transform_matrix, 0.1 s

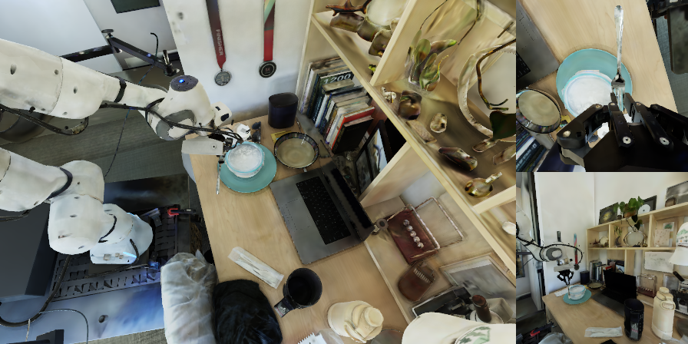R 373 216 188, 15 0 -99, -94 32 -15, 20. Camera 415 -328 954, 9 50 -86, 98 -18 0
matrix: -0.316 -0.936 0.154 0.373 -0.947 0.320 -0.002 0.216 -0.048 -0.146 -0.988 0.188; gripper: 0.020

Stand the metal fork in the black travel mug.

matrix: -0.343 -0.922 0.179 0.380 -0.934 0.355 0.039 0.181 -0.100 -0.153 -0.983 0.211; gripper: 0.000
